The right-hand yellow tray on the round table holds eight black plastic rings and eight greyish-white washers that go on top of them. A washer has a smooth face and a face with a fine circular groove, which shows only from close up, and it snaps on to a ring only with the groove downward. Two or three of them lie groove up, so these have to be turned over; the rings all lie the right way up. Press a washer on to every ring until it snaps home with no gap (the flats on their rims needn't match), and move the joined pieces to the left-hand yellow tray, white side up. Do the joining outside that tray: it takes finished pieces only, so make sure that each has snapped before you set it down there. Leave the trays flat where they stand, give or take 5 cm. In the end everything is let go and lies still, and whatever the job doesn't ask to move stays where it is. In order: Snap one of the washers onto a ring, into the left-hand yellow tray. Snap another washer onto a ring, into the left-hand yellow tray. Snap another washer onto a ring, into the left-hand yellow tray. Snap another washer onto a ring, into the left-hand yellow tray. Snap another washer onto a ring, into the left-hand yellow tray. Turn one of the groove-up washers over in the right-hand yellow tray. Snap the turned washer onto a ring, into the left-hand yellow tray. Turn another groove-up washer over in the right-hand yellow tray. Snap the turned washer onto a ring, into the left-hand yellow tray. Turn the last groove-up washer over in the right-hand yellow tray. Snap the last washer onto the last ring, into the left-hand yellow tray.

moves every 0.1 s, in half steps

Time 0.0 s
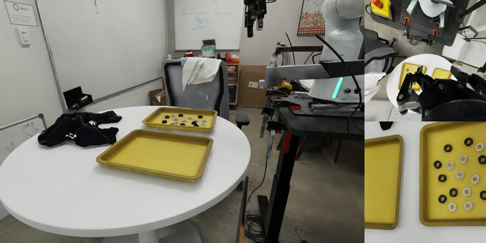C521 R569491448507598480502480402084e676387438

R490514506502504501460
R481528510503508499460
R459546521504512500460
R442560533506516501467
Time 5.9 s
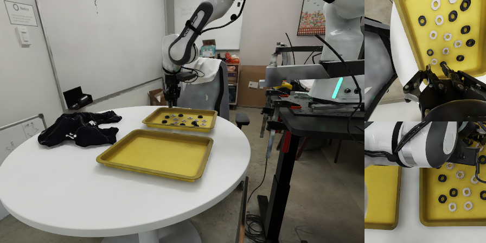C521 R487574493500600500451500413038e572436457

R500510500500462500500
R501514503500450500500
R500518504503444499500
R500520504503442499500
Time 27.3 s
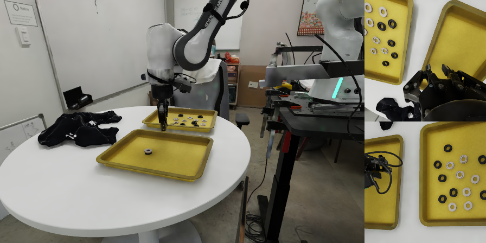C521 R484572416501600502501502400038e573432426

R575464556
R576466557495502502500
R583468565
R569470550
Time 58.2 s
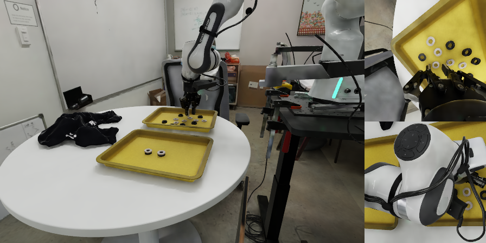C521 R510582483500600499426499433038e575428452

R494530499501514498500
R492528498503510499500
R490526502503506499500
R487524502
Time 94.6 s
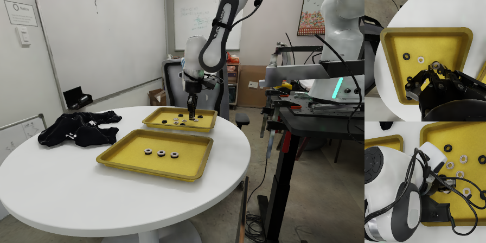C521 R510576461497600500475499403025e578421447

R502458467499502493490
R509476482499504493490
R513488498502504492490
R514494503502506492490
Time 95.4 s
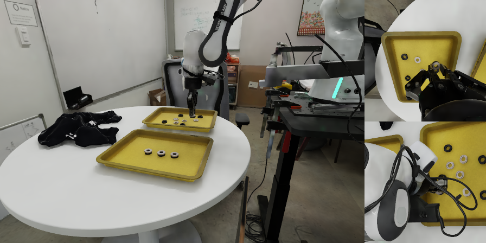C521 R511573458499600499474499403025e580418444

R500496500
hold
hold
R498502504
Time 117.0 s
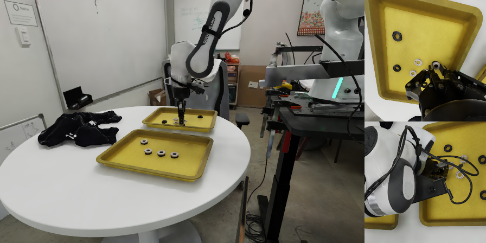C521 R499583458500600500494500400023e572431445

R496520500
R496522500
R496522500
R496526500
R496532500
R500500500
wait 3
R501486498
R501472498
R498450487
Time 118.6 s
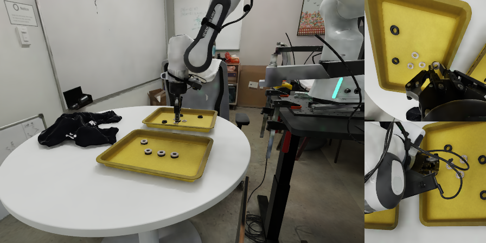C521 R494576454497600500494500400023e574428443

R525466475500500491490
R528476490502500492490
R528482499501500494490
R527482501501500494490
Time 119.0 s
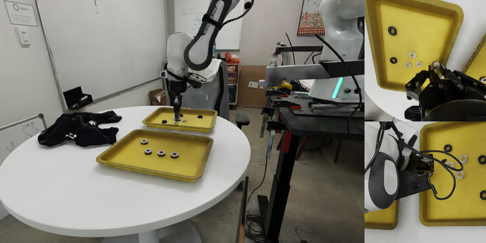C521 R494575451498600500494499400023e575426442

R525482500501500494490
R522482501
R515484501
R509490500
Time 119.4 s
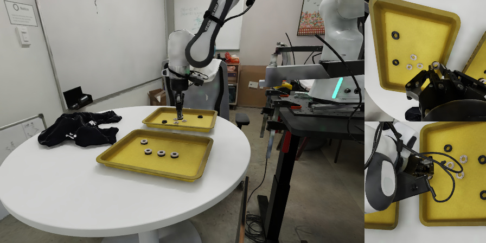C521 R497573452500600500494500400023e576424442

R504496497
R501502498
R498506499
R496506500
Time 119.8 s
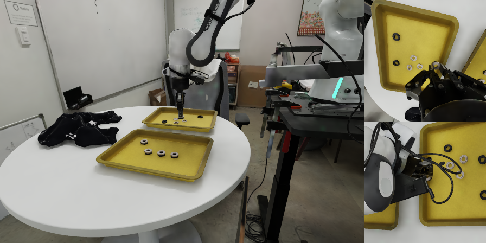C521 R498572451501600500494500400023e576423441

R495504502
R495504502
R495504502
R496504500
R494504499
R494504499
R494504499
R494504499
R494504499
R496504500
R496504500
R497504501
hold
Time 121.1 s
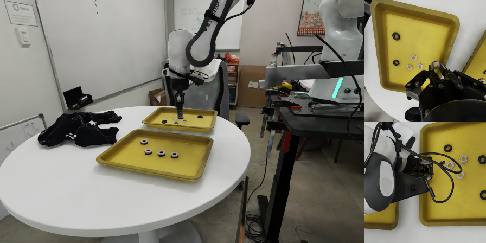C521 R497572452500600500494500400023e576423441

hold
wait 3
R496484491
R490470481
R478464456
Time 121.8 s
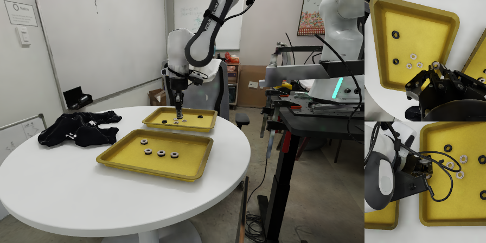C521 R496572451499600500494500400023e576424440

R470458432
R471458423
R469468418
R466476419
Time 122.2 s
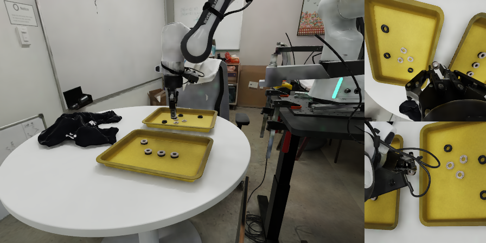C521 R490568441499600500494500400023e576424436

R465486420
R461502420
R458516421
R455526422
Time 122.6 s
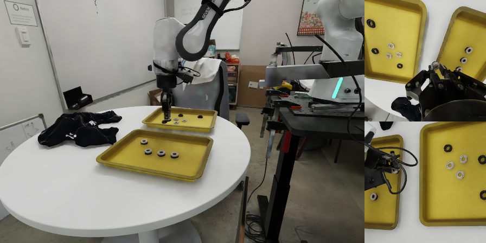C521 R484566426499600499494499400023e575427430

R455540426
R456548429
R457552436
R467544455
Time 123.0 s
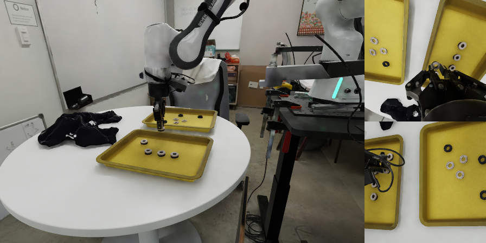C521 R478572415499600499494499400023e572435426

R474544468
R482542479
R485540485
R489538487
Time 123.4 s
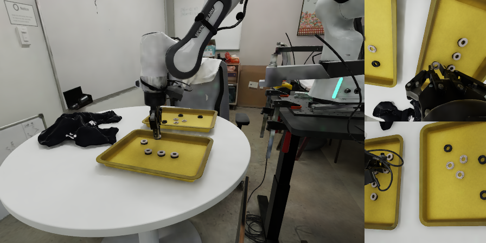C521 R476577412499600499494499400023e570442424

R491532486
R493524487
R496520491
R498518495
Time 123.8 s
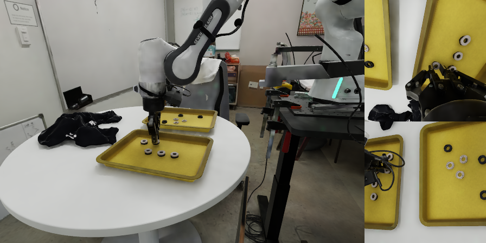C521 R474582410499600499494499400023e569447423

R500518496
R502520496
R502516496
R504510497
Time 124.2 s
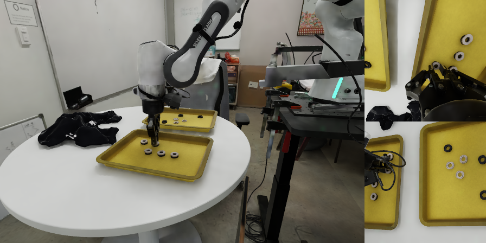C521 R474584410499600499494499400023e568449423

R504510497
R505510498
R505510498
R505510498
R505510498
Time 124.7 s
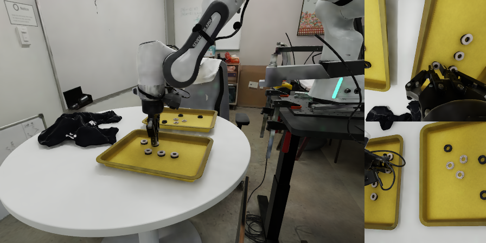C521 R474584410499600500494499400023e568449423

R505510498
R505510498
R505510498
R505508498501498498516
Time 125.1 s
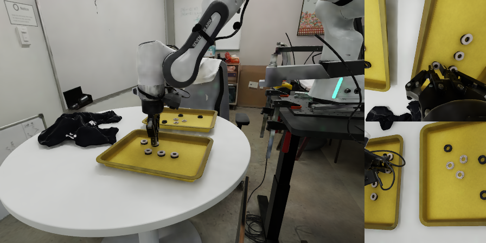C521 R474584410500600500494500400023e568449423

R505508498501498498516
R505506498501498498516
R504502500501500498508
R502488501505508503500
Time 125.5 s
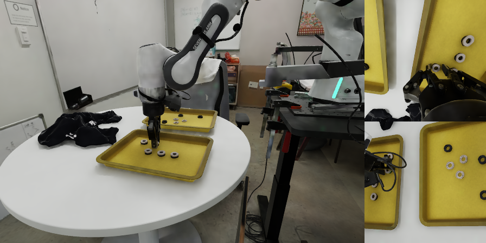C521 R475586410500600500494500400039e568450423

R498478504511518506500
R499464506516530508500
R501454512521538511500
R507440522525542513500
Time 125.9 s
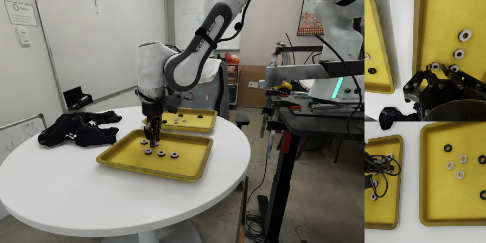C521 R473584409498600507479506403039e570450418

R515428531526544516500
R527422546524546515500
R534422559524548515500
R542428570524548515500
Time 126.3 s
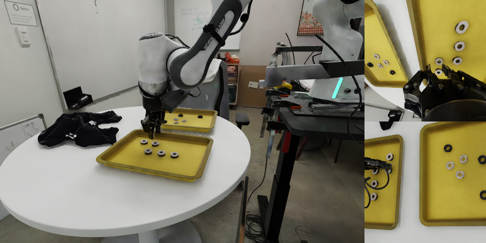C521 R474578413495598519459515410039e573446410

R546434575522548514500
R550442576522548514500
R553448576522548514500
R553454576522546514500
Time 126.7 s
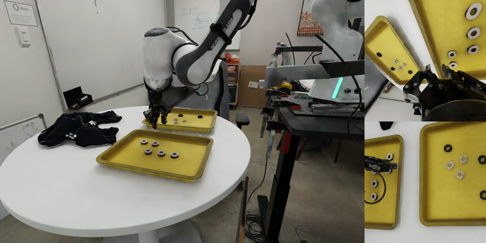C521 R478572425494594534435522428039e577441404

R554458574522546514500
R555462575521548511500
R554466577521548511500
R552470577521548511500
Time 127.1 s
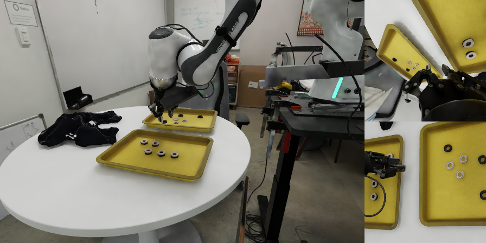C521 R483568436498589545418524448039e580440399

R549478578523548512500
R548484575523548512500
R546488575523548512500
R545492574523548512500
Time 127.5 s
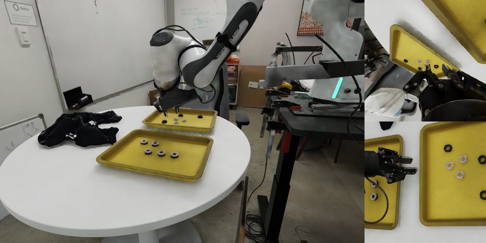C521 R489567447504583555407523472039e581443396

R543494573523548512500
R541496572523548512500
R539500568520550513500
R533504565520550513500
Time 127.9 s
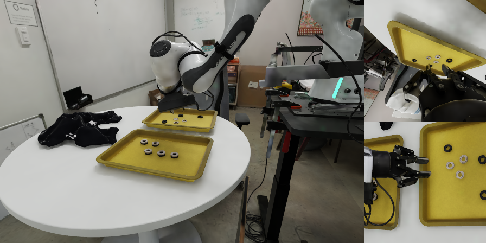C521 R494567457513577563402520495039e581447394

R531508564520548513500
R527512560520548513500
R522516552518544512500
R513514539513536509500
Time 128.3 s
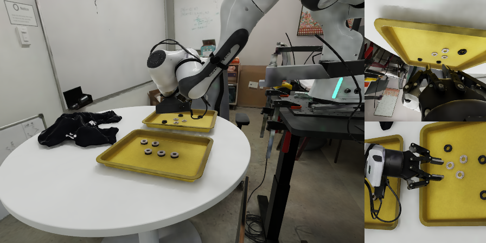C521 R500569467524569568403512523039e579455395

R508514532510534510500
R507512524510532510500
R506510519509530509500
R504508514506524506500
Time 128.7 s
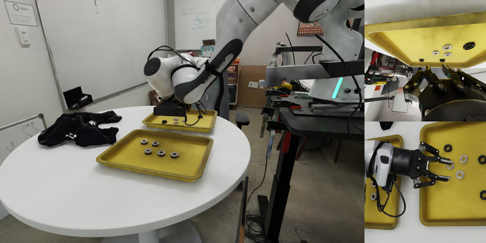C521 R502572472531565569407505537039e577461397

R502508510504522505500
R501510507503522506500
R501512507503522506500
R501508507502516505500
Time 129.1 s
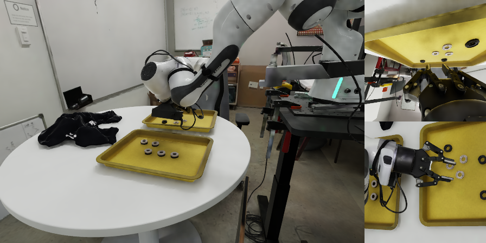C521 R502573473535563569411500546039e576465400

R500508504499512502500
R499508502497508501500e489498521
R498504499496506500500e491492518
R499502497496504500500
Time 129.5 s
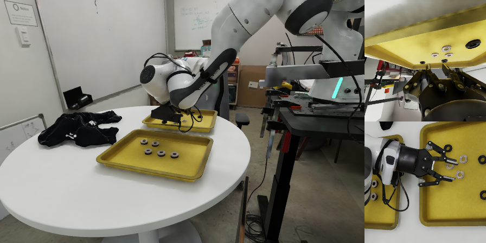C521 R502575474537563569412499548039e575467401

R501496498496504500500
R501494498
R502494496
R504494497
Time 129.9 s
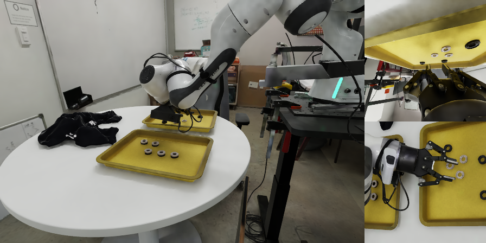C521 R502575474537563569412499548039e575468402

R503494499
R504494497
R503494495
R503494495
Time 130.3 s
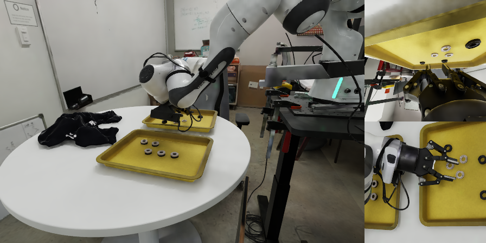C521 R502575474538563568413499549039e574467403

R503494495
R504496497
R504500500
R505502503
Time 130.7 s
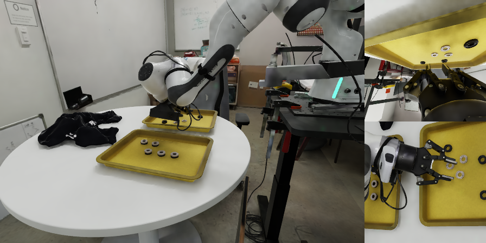C521 R502574473538564567413500549039e574466403

R505502503
R504500502
R501500503
hold
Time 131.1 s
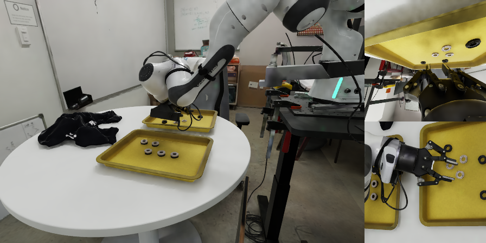C521 R503575473538564567413500550039e574466403

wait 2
R495514502
R492528502
R490530502
R489536503
R486540506
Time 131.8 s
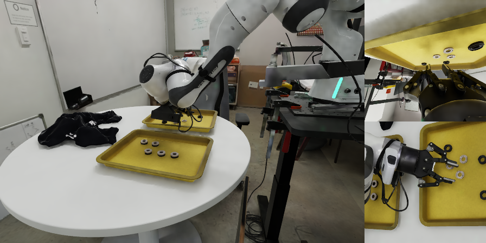C521 R503577473539564566413501550039e574467403

R486540506e489526526
R485536508e489522526
R486534506
R486532506
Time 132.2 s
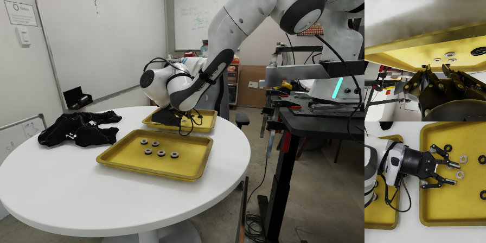C521 R504580473539564566413502550039e573468405

R486526504
R486526504
R488528505
R487528507e492516519
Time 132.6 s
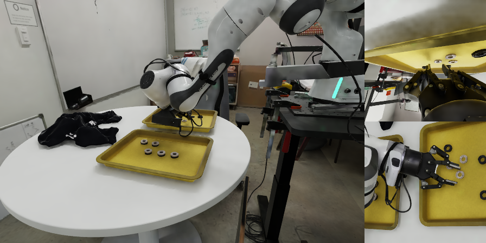C521 R504581473540564566413502550039e573468406

R486526509e491516520
R485524508
R485518508
R486516506
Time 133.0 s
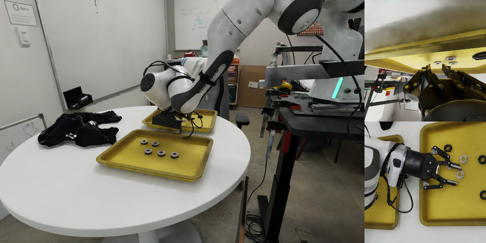C521 R504582473539563567413502549039e572469407

R486516504
R488516505
R491514504
R494514503
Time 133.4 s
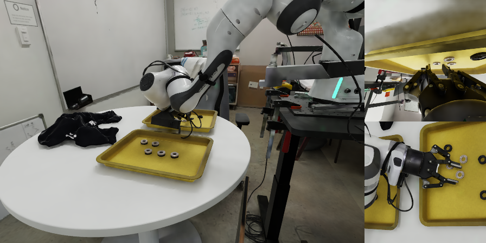C521 R503583473539564566413501550039e572469408

R495512504
R496512503
R498512504
R498508504498498504500
R498506504494498506500
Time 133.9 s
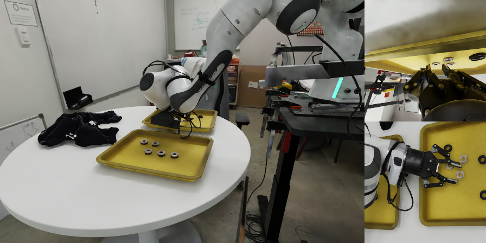C521 R502583473538565566413501550039e572469408

R500506504493498505500
R507506504493500505500
R512504502494502503500
R516504500495504502500
